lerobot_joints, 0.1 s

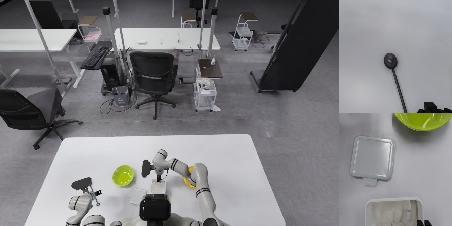R joints 80 111 -120 -57 -116 -88 153, 337 15 84, 1 7 -100, 100 -3 0, 4. L joints 16 -93 79 132 143 95 -209, 240 404 106, 39 15 -91, 36 -93 0, 0. Camera -74 -48 1248, 65 -1 -76, 0 -100 1
{"right_j1.pos": 79.7, "right_j2.pos": 111.4, "right_j3.pos": -120.2, "right_j4.pos": -57.4, "right_j5.pos": -116.1, "right_j6.pos": -88.1, "right_j7.pos": 152.9, "right_grip.pos": 7, "left_j1.pos": 16.1, "left_j2.pos": -93.1, "left_j3.pos": 79.3, "left_j4.pos": 132.1, "left_j5.pos": 143.1, "left_j6.pos": 94.7, "left_j7.pos": -208.5, "left_grip.pos": 0}

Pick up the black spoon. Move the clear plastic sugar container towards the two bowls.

{"right_j1.pos": 79.8, "right_j2.pos": 111.5, "right_j3.pos": -120.0, "right_j4.pos": -57.1, "right_j5.pos": -116.0, "right_j6.pos": -87.9, "right_j7.pos": 152.7, "right_grip.pos": 0, "left_j1.pos": 16.2, "left_j2.pos": -93.1, "left_j3.pos": 79.3, "left_j4.pos": 132.3, "left_j5.pos": 143.1, "left_j6.pos": 94.6, "left_j7.pos": -208.4, "left_grip.pos": 0}
